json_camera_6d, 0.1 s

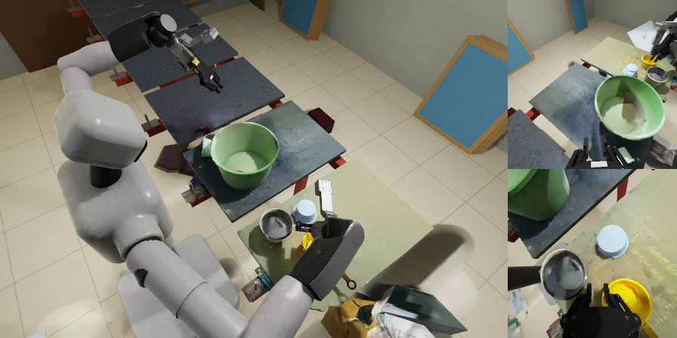R 161 191 956, -18 16 97, 97 19 14, 21. L -130 -303 1097, 65 60 47, -29 77 -56, 23. Camera 992, 1 -59 -81
{"right": {"position": [0.161, 0.191, 0.956], "rotation": [0.162, -0.968, 0.190, 0.971, 0.191, 0.144], "gripper": 0.021}, "left": {"position": [-0.130, -0.303, 1.097], "rotation": [0.702, -0.226, -0.675, -0.295, 0.771, -0.564], "gripper": 0.023}}

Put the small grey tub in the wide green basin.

{"right": {"position": [0.149, 0.183, 0.962], "rotation": [0.117, -0.971, 0.209, 0.975, 0.152, 0.159], "gripper": 0.022}, "left": {"position": [-0.130, -0.303, 1.097], "rotation": [0.702, -0.226, -0.676, -0.295, 0.771, -0.564], "gripper": 0.024}}
